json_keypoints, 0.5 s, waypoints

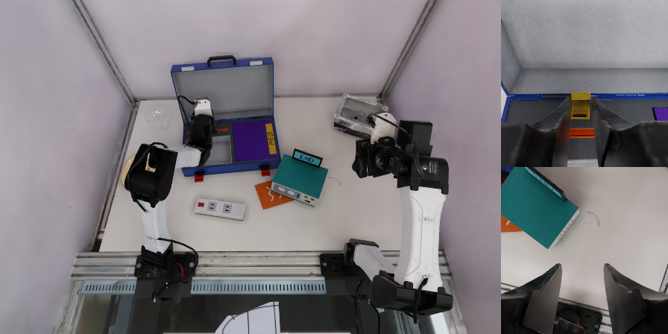R 221 -302 285, 67 19 -71, 26 -96 -1, 43. L 536 197 106, 97 10 -22, 10 -99 -1, 19. Camera -179 -3 962, 50 3 -86, 0 -100 -3
{"right": {"points": [139.7, -325.1, 370.1, 212.3, -271.4, 285.1, 228.9, -332.1, 284.2]}, "left": {"points": [419.9, 184.5, 132.4, 538.3, 177.1, 105.9, 534.3, 216.0, 106.1]}}

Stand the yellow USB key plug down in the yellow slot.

{"right": {"points": [138.9, -324.4, 369.8, 212.3, -270.6, 285.3, 228.9, -332.3, 284.6]}, "left": {"points": [416.3, 188.4, 126.3, 533.6, 188.9, 99.2, 531.9, 208.8, 99.5]}}
